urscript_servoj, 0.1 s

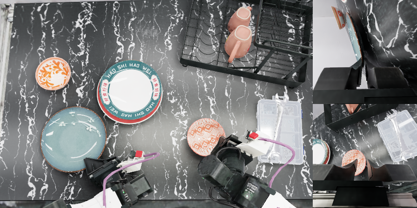R joints 53 67 36 -29 53 71, 244 -171 112, 82 -25 -52, -42 -88 -23, 35. L joints -61 92 27 -26 -63 -5, 199 243 30, 77 43 -47, -37 -29 -88, 7. Camera 123 39 1025, 25 0 -97, -1 -100 0
servoj([0.9231, 1.1707, 0.6353, -0.5137, 0.9268, 1.2325]) # right
rq_move(156) # right
servoj([-1.0719, 1.6067, 0.4681, -0.4599, -1.1014, -0.0872]) # left
rq_move(234) # left

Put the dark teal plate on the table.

rq_move(159) # right
servoj([-1.0716, 1.6200, 0.4486, -0.4457, -1.1211, -0.0855]) # left
rq_move(255) # left
